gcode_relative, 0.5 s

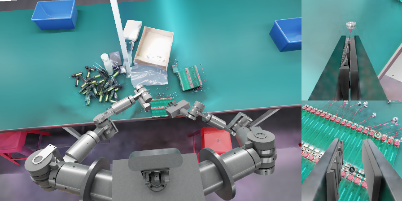R 529 -165 75, 69 35 -63, 45 -89 -1, 17. L 524 46 57, 1 -3 -100, -89 -45 0, 1. Camera -105 10 1381, 46 -2 -89, -8 -100 -2

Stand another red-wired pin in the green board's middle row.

T1 G91 G1 X0.0 Y0.0 Z0.0 A0.0 B0.0 C0.0 S17.7
T2 G91 G1 X-31.1 Y-46.1 Z-5.6 A-16.8 B-8.2 C0.0 S0.0
